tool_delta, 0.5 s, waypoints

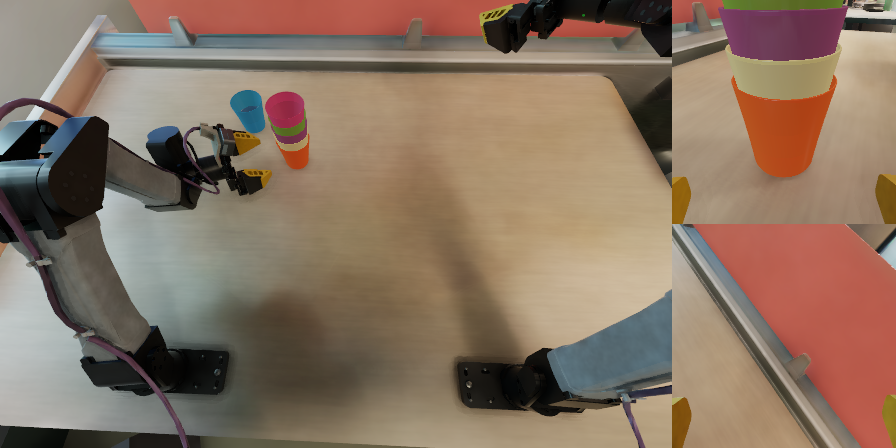R 255 217 480, -54 29 79, 60 -52 60, 93. L -183 503 399, 92 11 37, 37 -2 -93, 93. Camera 559, -1 91 41, 100 1 0

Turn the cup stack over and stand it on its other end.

R500500500500499501500 L496502554500509501501
